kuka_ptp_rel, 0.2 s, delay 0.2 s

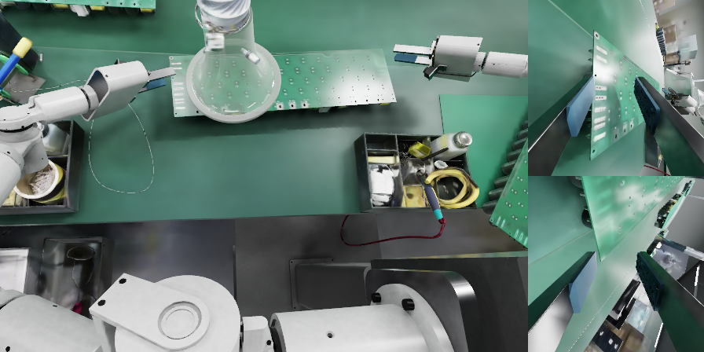R joints -17 73 -17 -53 -13 -19 -17, 614 -137 108, 44 75 -49, -5 57 82, 40. L joints 44 29 -6 -60 5 -45 -135, 517 475 109, 55 -68 -47, 5 -54 84, 41. Camera 94 369 809, 25 -16 -96, -5 -99 15

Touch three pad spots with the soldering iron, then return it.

R: PTP_REL {A1 1.73, A2 -1.06, A3 -0.73, A4 -1.04, A5 0.33, A6 -0.45, A7 0.64}
R: GRIP(39.8)
L: PTP_REL {A1 2.70, A2 -1.67, A3 -1.34, A4 -2.48, A5 -1.75, A6 0.61, A7 0.85}
L: GRIP(39.2)
